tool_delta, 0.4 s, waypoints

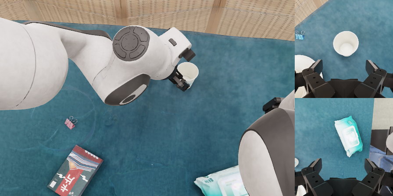R 231 488 122, 2 100 -1, -10 -1 -99, 85. L 81 653 399, 34 88 34, 62 6 -78, 85. Camera 788, 0 90 43, 100 0 0

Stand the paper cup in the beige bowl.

L511507533499506490499
